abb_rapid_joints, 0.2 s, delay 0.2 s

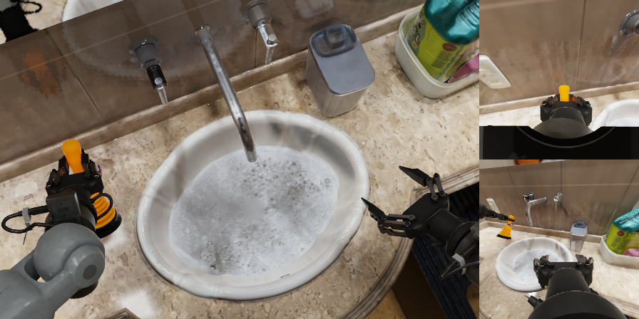R joints 45 -61 -106 137 41 -19 -18, 305 -334 180, 79 23 -57, 28 -96 1, 89. L joints -10 -39 70 -109 -96 9 -54, 575 150 144, 79 -8 -61, -15 -99 -6, 28. Camera 167 -7 1178, 26 -11 -96, -38 -92 0
T_ROB_R: MoveAbsJ [44.6,-60.6,-105.8,137.2,41.2,-19.3,-17.9], vmax, fine, tool0;
T_ROB_R: g_MoveTo 89.4;
T_ROB_L: MoveAbsJ [-9.6,-39.0,69.8,-109.1,-96.1,9.2,-53.7], vmax, fine, tool0;
T_ROB_L: g_MoveTo 28.3;

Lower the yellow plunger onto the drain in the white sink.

T_ROB_L: MoveAbsJ [-0.9,-32.3,75.9,-116.8,-71.4,-11.1,-56.7], vmax, fine, tool0;
T_ROB_L: g_MoveTo 0.0;
